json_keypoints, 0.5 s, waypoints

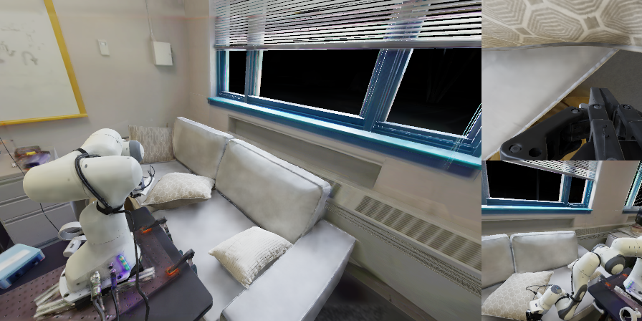R 248 715 127, 15 42 -89, -74 -55 -38, 0. Camera -9 -603 998, 62 65 -44, 73 -68 4
{"arm": {"points": [230.1, 664.2, 234.1, 255.6, 720.7, 130.8, 240.4, 709.6, 123.0]}}

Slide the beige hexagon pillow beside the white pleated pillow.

{"arm": {"points": [232.2, 661.2, 202.0, 257.6, 717.9, 98.9, 242.5, 706.8, 91.1]}}
